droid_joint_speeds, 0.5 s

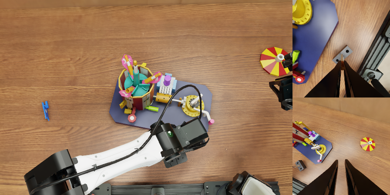R joints -31 71 73 -66 -29 -44, 282 -323 259, 57 22 -79, 34 -94 -1, 17. L joints -66 94 65 -50 1 5, 131 -47 93, 6 -16 -98, -95 -32 0, 8. Camera 30 36 886, 33 -1 -94, -2 -100 0

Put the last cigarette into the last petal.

[0.10, -0.07, -0.10, 0.05, -0.03, 0.07, 0.82, 0.01, -0.03, 0.10, -0.13, 0.00, -0.01, 1.00]
